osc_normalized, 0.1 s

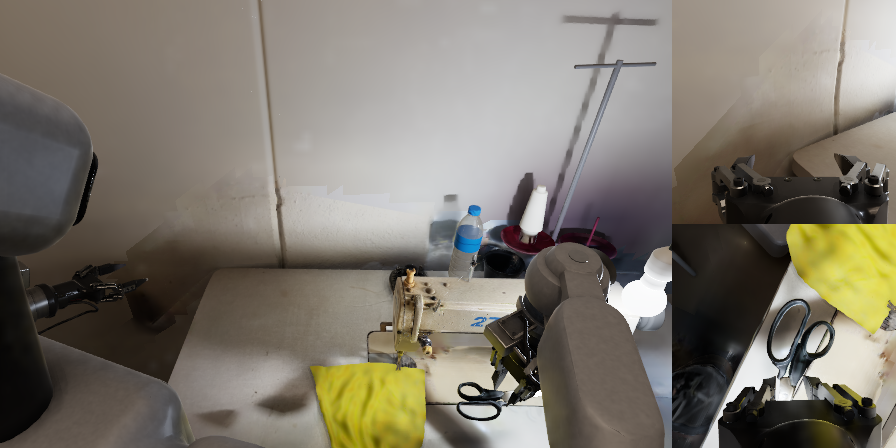R 393 -500 118, 9 4 -100, 69 72 9, 30. L 417 316 133, 92 -28 -28, -28 -96 3, 88. Camera -107 -373 779, 77 28 -57, 34 -94 0

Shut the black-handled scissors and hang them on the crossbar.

[-0.017, 0.003, 0.087, 0.038, 0.011, -0.060, 1.00, 0.000, 0.000, 0.000, 0.000, 0.000, 0.000, -1.00]
